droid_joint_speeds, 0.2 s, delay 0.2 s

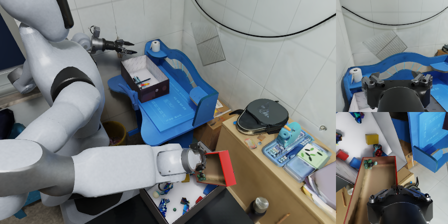R joints -8 -38 -47 122 -48 26 2, 340 -451 277, 68 24 -70, 26 80 54, 3. L joints 100 -63 -72 -135 -39 35 21, 417 331 302, 92 -24 -30, -25 -97 1, 90. Camera -18 -768 992, 35 59 -73, 86 -52 0

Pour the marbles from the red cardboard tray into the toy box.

[0.14, -0.12, -0.80, 0.14, -0.75, -1.06, 0.48, 1.00, 0.00, 0.00, 0.00, 0.00, 0.00, 0.00, 0.00, 0.00]
